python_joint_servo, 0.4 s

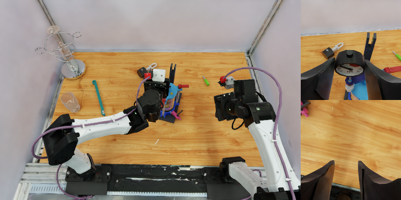R joints 6 55 59 -59 -5 -8, 218 -270 201, 55 15 -82, 26 -96 0, 38. L joints -61 88 59 33 -53 2, 330 -5 288, 99 -13 0, -13 -99 0, 44. Camera -163 7 962, 50 3 -86, 2 -100 -2
right.servo_j([0.108, 0.954, 1.038, -1.038, -0.084, -0.138])
right.gripper.move(0.038)
left.servo_j([-1.072, 1.544, 1.022, 0.568, -0.933, 0.043])
left.gripper.move(0.044)

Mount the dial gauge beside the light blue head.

right.gripper.move(0.039)
left.servo_j([-1.071, 1.540, 1.024, 0.553, -0.929, 0.040])
left.gripper.move(0.000)
